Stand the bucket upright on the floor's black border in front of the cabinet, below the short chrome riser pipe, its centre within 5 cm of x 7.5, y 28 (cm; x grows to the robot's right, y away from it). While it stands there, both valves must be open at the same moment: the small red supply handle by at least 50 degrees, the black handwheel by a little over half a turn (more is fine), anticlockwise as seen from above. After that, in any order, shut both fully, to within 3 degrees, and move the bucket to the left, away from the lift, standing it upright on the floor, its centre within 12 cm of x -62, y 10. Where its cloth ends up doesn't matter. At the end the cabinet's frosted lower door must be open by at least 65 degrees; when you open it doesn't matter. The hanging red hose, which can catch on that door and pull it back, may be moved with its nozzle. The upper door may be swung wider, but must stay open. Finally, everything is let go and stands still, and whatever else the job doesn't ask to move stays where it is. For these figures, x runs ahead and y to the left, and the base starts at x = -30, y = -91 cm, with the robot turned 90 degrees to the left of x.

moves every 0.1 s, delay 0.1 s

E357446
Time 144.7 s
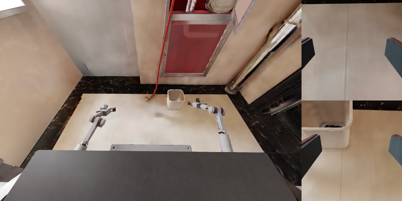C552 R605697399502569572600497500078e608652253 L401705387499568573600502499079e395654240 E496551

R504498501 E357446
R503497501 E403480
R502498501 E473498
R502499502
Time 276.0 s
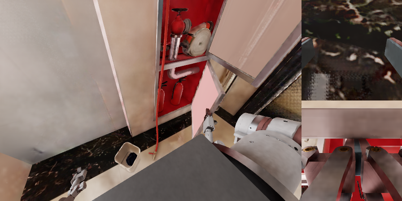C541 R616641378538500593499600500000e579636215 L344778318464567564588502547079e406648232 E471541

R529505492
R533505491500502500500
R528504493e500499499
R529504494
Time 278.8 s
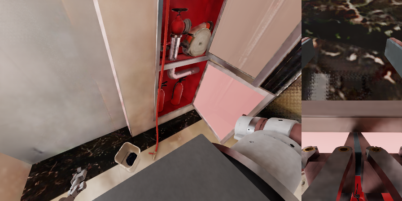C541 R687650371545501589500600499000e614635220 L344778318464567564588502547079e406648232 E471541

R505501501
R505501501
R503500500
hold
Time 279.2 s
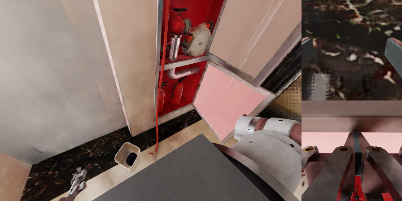C541 R689650372545501589500600499000e614635220 L344778318464567564588502547079e406648232 E471541

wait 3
R491501488500501500520
R481501476500501500520
R486502482500500500516
R488502483500500501523
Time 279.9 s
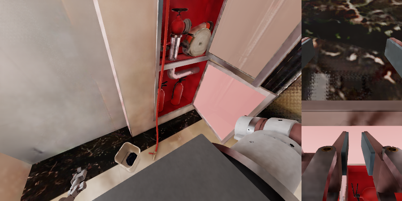C541 R685650366546501589499600499017e608634217 L344778318464567564588502547079e406648232 E471541

R485501480500500500521
R486502481500500500514
R493502489e492494491
R495501492500501500521e496494493
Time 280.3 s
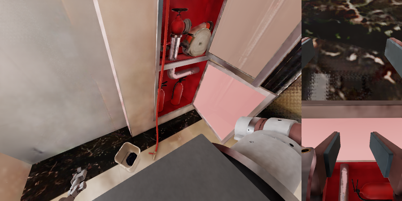C541 R680650359546501589499600500038e600631212 L344778318464567564588502547079e406648232 E471541

R493501491500500500521
R493502491499500500514
R494501492
R495500494
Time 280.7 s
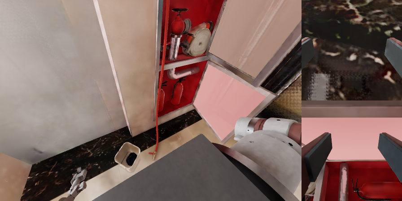C541 R677650355547501588499600499058e598629209 L344778318464567564588502547079e406648232 E471541

R496501495
R497501496
R497501496
R497501496
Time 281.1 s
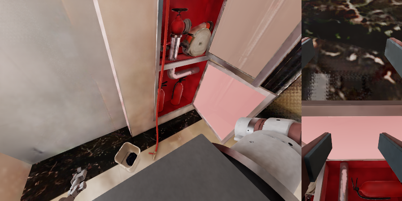C541 R676650353547501588499600499058e596628207 L344778318464567564588502547079e406648232 E471541

R497501496
R498500498
hold
hold
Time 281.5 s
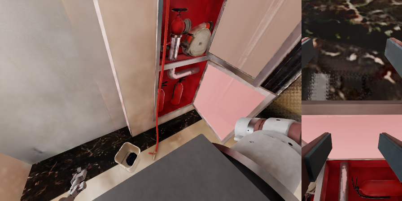C541 R675650352547501588499600499058e594627207 L344778318464567564588502547079e406648232 E471541

hold
hold
hold
hold
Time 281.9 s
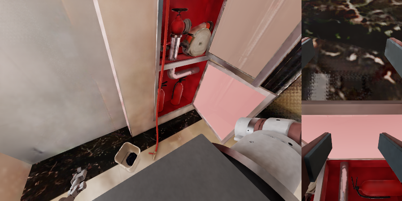C541 R675650352547501589499600499058e594627207 L344778318464567564588502547079e406648232 E471541

hold
hold
hold
hold
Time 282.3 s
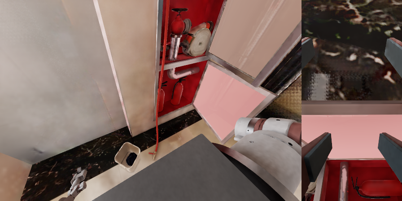C541 R675650352547501589499600499058e594627207 L344778318464567564588502547079e406648232 E471541

hold
hold
hold
hold
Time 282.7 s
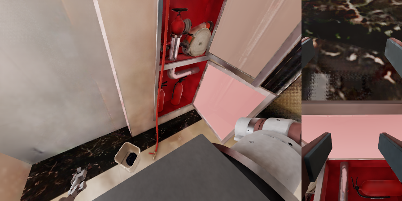C541 R675650352547501589499600499058e594627207 L344778318464567564588502547079e406648232 E471541

done
